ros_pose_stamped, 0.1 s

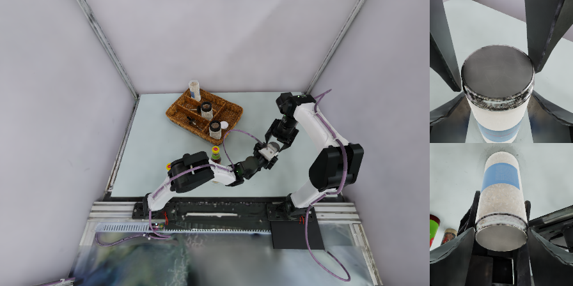R 265 -241 159, 0 0 -100, -56 -83 0, 58. L 259 -238 113, 67 -74 -2, -74 -67 0, 59. Camera -119 10 848, 50 3 -87, 1 -100 -2
right_pose: {position: {x: 0.2646, y: -0.2414, z: 0.1588}, orientation: {x: -0.956, y: 0.292, z: -0.002, w: 0.001}}
right_gripper: {position: 0.0583}
left_pose: {position: {x: 0.2593, y: -0.2379, z: 0.1130}, orientation: {x: 0.652, y: -0.289, z: 0.642, w: 0.282}}
left_gripper: {position: 0.0591}

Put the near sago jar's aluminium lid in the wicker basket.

right_pose: {position: {x: 0.2638, y: -0.2403, z: 0.1580}, orientation: {x: -0.999, y: 0.047, z: 0.002, w: 0.000}}
right_gripper: {position: 0.0173}
left_pose: {position: {x: 0.2576, y: -0.2378, z: 0.1123}, orientation: {x: 0.650, y: -0.295, z: 0.641, w: 0.283}}
left_gripper: {position: 0.0174}
